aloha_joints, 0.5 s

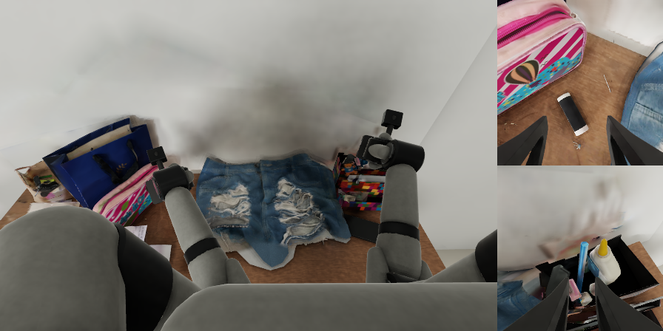R joints 3 -4 16 -112 4 55 6, 618 -311 195, 78 -22 -59, -33 -94 -8, 22. L joints 14 -23 18 -118 -27 61 -8, 540 298 113, 60 27 -75, 44 -90 3, 49. Torso joints 704. Base. Camera 62 60 687, 70 0 -71, 0 -100 0
[0.240, -0.404, 0.308, -2.056, -0.470, 1.058, -0.134, 0.55, 0.045, -0.072, 0.278, -1.952, 0.071, 0.965, 0.097, 0.24, 0.704, 0.000, 0.000, 0.000]

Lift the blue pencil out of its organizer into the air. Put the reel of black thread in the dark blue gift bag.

[0.088, -0.490, 0.494, -1.741, -0.434, 0.959, 0.035, 0.56, -0.036, -0.212, 0.366, -1.822, -0.041, 0.940, 0.082, 0.25, 0.704, 0.000, 0.000, 0.001]
